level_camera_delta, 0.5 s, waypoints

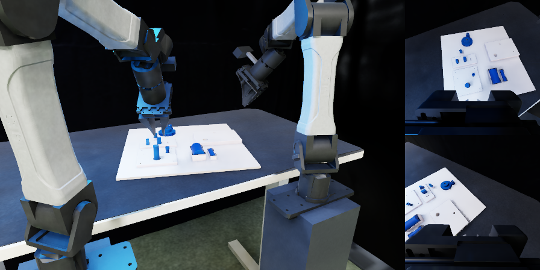R 155 220 913, -56 75 37, 55 0 84, 26. L -114 231 648, 3 80 60, 100 0 -5, 21. Camera 344, 0 35 94, 100 1 0

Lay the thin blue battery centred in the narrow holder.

R500500500500500500501 L476490488507516499501
